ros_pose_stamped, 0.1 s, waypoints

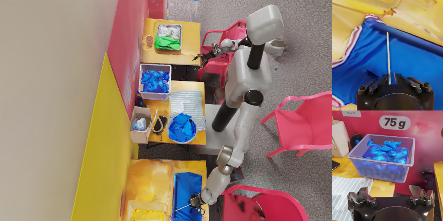R 295 -315 262, 78 23 -58, 28 -96 -1, 88. L 289 738 2, 32 14 -94, 42 -91 0, 15. Camera 468 826 1669, 2 -45 -89, -100 -6 1
right_pose: {position: {x: 0.2949, y: -0.3153, z: 0.2618}, orientation: {x: -0.880, y: -0.122, z: -0.455, w: 0.068}}
right_gripper: {position: 0.0878}
left_pose: {position: {x: 0.2893, y: 0.7383, z: 0.0019}, orientation: {x: -0.960, y: -0.215, z: -0.174, w: 0.036}}
left_gripper: {position: 0.0145}

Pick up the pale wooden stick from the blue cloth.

left_pose: {position: {x: 0.2880, y: 0.7376, z: 0.0006}, orientation: {x: -0.961, y: -0.214, z: -0.171, w: 0.037}}
left_gripper: {position: 0.0137}
